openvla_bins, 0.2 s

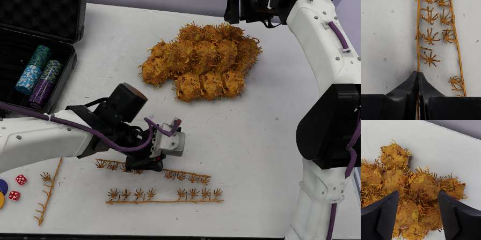R 144 -269 768, -33 -35 87, 94 -23 26, 55. L -47 108 709, 70 45 56, -9 83 -56, 3. Camera 717, 13 -47 -87

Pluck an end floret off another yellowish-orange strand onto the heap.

128 128 128 128 128 128 154 126 115 119 135 119 105 0
